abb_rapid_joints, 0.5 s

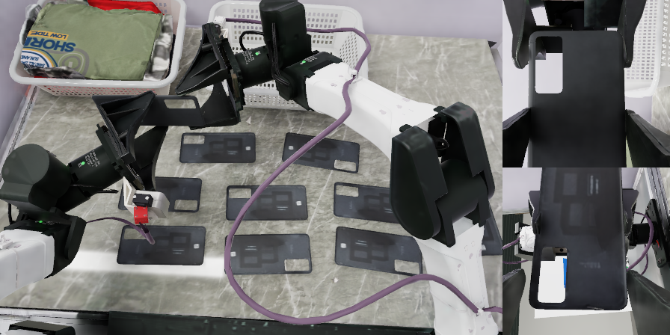R joints 31 134 108 5 -77 74, 362 105 232, -32 95 -6, -2 -7 -100, 86. L joints -7 77 21 60 50 83, 339 158 225, 55 -84 5, -2 -8 -100, 76. Camera 9 12 702, 46 0 -89, 1 -100 0
T_ROB_R: MoveAbsJ [30.6,133.6,108.4,5.3,-77.3,73.6], vmax, fine, tool0;
T_ROB_R: g_MoveTo 85.8;
T_ROB_L: MoveAbsJ [-7.5,76.6,21.2,60.3,49.7,82.9], vmax, fine, tool0;
T_ROB_L: g_MoveTo 75.9;

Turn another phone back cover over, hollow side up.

T_ROB_R: MoveAbsJ [31.0,133.6,108.5,5.0,-77.3,73.6], vmax, fine, tool0;
T_ROB_R: g_MoveTo 83.5;
T_ROB_L: MoveAbsJ [-7.5,76.6,21.2,60.3,49.6,82.9], vmax, fine, tool0;
T_ROB_L: g_MoveTo 62.9;
